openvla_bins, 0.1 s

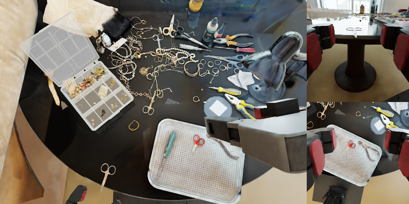R 203 42 524, -9 0 100, 98 -17 9, 106. L -173 302 675, 37 -85 37, 92 38 -6, 106. Camera 753, 3 -30 -95

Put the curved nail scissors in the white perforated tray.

128 128 128 128 128 128 255 128 129 129 128 128 128 254
